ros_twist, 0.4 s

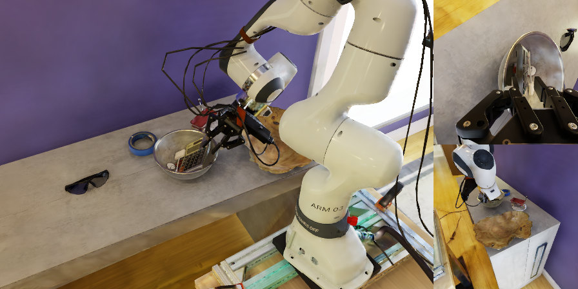R 405 55 105, 18 62 -76, 58 56 59, 30. Camera -431 562 1032, 62 -39 -68, -53 -85 0

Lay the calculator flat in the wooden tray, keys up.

twist: {linear: {x: 0.004, y: 0.014, z: -0.016}, angular: {x: 0.00, y: 0.00, z: 0.00}}
gripper: {position: 0.030}
